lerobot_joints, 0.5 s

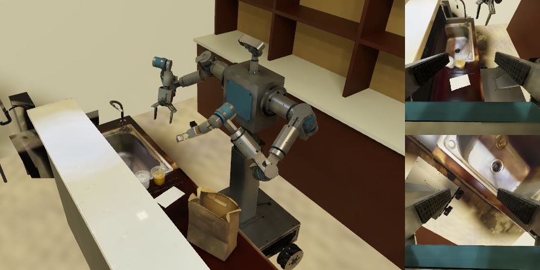R joints 143 -47 -94 -117 72 140 1, 331 -406 186, 22 6 -97, 61 -79 9, 93. L joints -149 -76 133 -102 -83 86 23, 430 28 356, -5 -74 -67, -100 7 0, 92. Torso joints 28. Base. Camera 1204 1307 1393, -47 -68 -56, -83 56 0
{"right_j1.pos": 142.6, "right_j2.pos": -47.0, "right_j3.pos": -94.2, "right_j4.pos": -116.7, "right_j5.pos": 72.1, "right_j6.pos": 140.3, "right_j7.pos": 0.6, "right_grip.pos": 99, "left_j1.pos": -149.3, "left_j2.pos": -76.1, "left_j3.pos": 132.6, "left_j4.pos": -101.6, "left_j5.pos": -82.8, "left_j6.pos": 86.0, "left_j7.pos": 23.1, "left_grip.pos": 99, "t1.pos": 28.0, "forward.pos": 0.0, "left.pos": 0.0, "turn_left.pos": 0.0}

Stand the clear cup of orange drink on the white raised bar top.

{"right_j1.pos": 142.6, "right_j2.pos": -47.0, "right_j3.pos": -94.2, "right_j4.pos": -116.7, "right_j5.pos": 72.1, "right_j6.pos": 140.3, "right_j7.pos": 0.6, "right_grip.pos": 99, "left_j1.pos": -149.3, "left_j2.pos": -76.0, "left_j3.pos": 132.6, "left_j4.pos": -101.7, "left_j5.pos": -82.8, "left_j6.pos": 86.0, "left_j7.pos": 23.1, "left_grip.pos": 99, "t1.pos": 28.0, "forward.pos": 23.3, "left.pos": -0.6, "turn_left.pos": -0.1}
